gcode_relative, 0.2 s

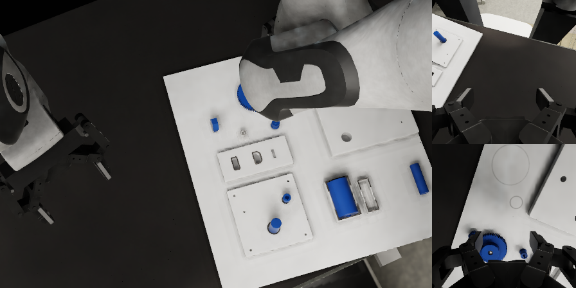R 495 -251 67, 1 2 -100, -97 -24 -1, 66. L 421 119 189, -46 -12 -88, -26 97 0, 85. Camera 168 33 1017, 28 -13 -95, -42 -91 0

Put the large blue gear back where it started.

T1 G91 G1 X4.7 Y23.6 Z0.0 A0.1 B0.0 C3.2 S66.0
T2 G91 G1 X0.0 Y0.0 Z0.0 A0.0 B0.0 C0.0 S85.0
